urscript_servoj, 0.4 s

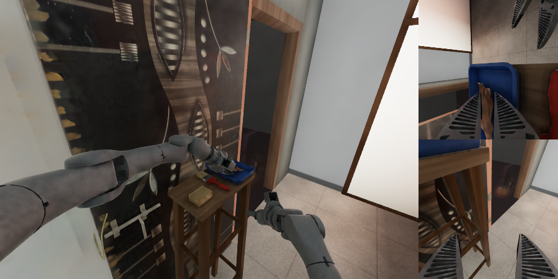R joints -67 0 0 -102 1 -55 0, 533 -225 -377, 77 2 -64, 0 -100 -2, 119. L joints -1 18 80 -56 18 -8 -33, 646 -97 -200, 54 -54 -64, -46 45 -77, 25. Base. Camera -113 24 266, 93 0 -37, 0 -100 0
servoj([-1.1640, 0.0014, 0.0075, -1.7833, 0.0171, -0.9645, 0.0068]) # right
rq_move(2) # right
servoj([-0.0197, 0.3166, 1.3923, -0.9687, 0.3110, -0.1394, -0.5751]) # left
rq_move(202) # left
set_base([0.000, 0.000, 0.0000])

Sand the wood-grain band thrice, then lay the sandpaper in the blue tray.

rq_move(200) # left
set_base([0.000, 0.000, 0.0002])
